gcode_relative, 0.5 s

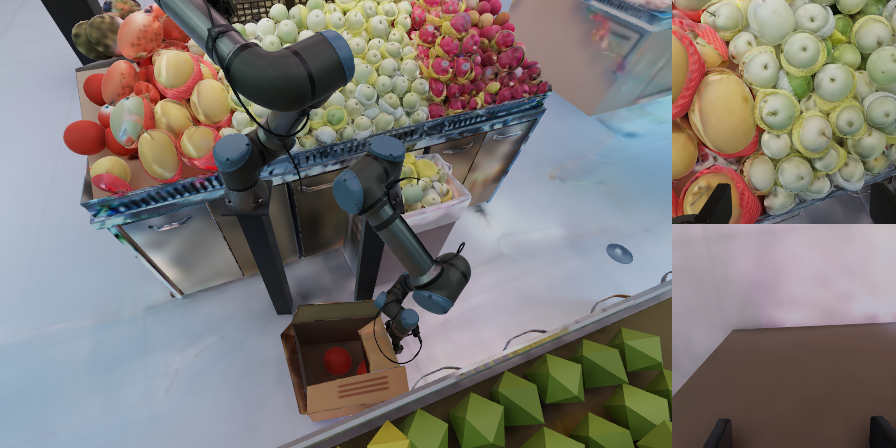R -304 -339 326, -3 12 -99, -97 -24 0, 87. L 367 296 1469, 47 1 -88, 1 -100 0, 88. Camera -745 -70 1891, 59 -1 -80, -1 -100 0

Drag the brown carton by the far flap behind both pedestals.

T1 G91 G1 X4.6 Y-3.3 Z-1.3 A-0.2 B0.2 C-0.2 S87.6
T2 G91 G1 X0.0 Y0.0 Z0.0 A0.0 B0.0 C0.0 S87.6
